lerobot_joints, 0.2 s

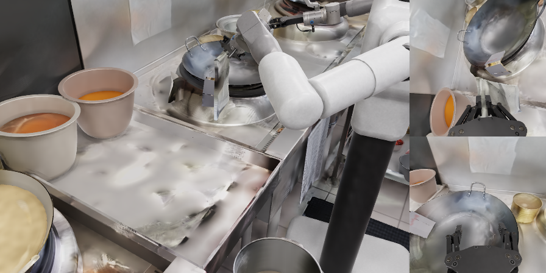R joints 101 102 -127 -98 82 -10 11, 489 -480 346, 95 18 -24, 18 -98 -2, 70. L joints -78 54 77 -113 -32 26 -26, 491 24 404, 52 -69 -50, -76 -10 -64, 9. Camera 69 1132 875, 34 -75 -56, -91 -42 0
{"right_j1.pos": 101.3, "right_j2.pos": 102.4, "right_j3.pos": -126.7, "right_j4.pos": -97.8, "right_j5.pos": 82.1, "right_j6.pos": -9.8, "right_j7.pos": 10.9, "right_grip.pos": 97, "left_j1.pos": -78.3, "left_j2.pos": 54.5, "left_j3.pos": 77.0, "left_j4.pos": -113.3, "left_j5.pos": -32.2, "left_j6.pos": 26.4, "left_j7.pos": -26.2, "left_grip.pos": 12}

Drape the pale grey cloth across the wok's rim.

{"right_j1.pos": 101.3, "right_j2.pos": 102.4, "right_j3.pos": -126.7, "right_j4.pos": -97.8, "right_j5.pos": 82.1, "right_j6.pos": -9.8, "right_j7.pos": 10.9, "right_grip.pos": 98, "left_j1.pos": -76.8, "left_j2.pos": 52.1, "left_j3.pos": 75.0, "left_j4.pos": -113.1, "left_j5.pos": -29.0, "left_j6.pos": 22.8, "left_j7.pos": -28.8, "left_grip.pos": 0}
